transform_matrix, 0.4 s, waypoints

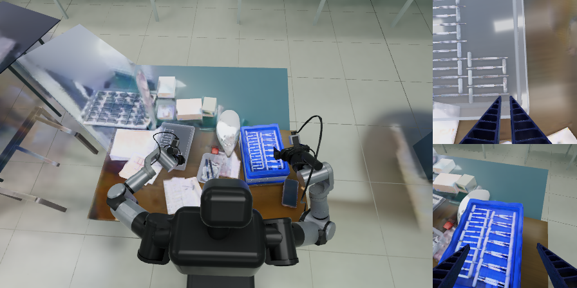R 442 -318 318, 79 22 -57, 26 -96 0, 103. L 473 252 56, 43 -7 -90, -17 -99 0, 15. Camera -108 -11 1381, 46 2 -89, 2 -100 -1
right matrix: 0.551 0.264 0.791 0.442 0.148 -0.965 0.219 -0.318 0.821 -0.003 -0.571 0.318; gripper: 0.103
left matrix: 0.886 -0.169 0.432 0.473 -0.154 -0.986 -0.071 0.252 0.438 -0.004 -0.899 0.056; gripper: 0.015

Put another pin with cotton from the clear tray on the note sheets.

left matrix: 0.888 -0.149 0.435 0.553 -0.136 -0.989 -0.061 0.308 0.440 -0.005 -0.898 0.045; gripper: 0.016
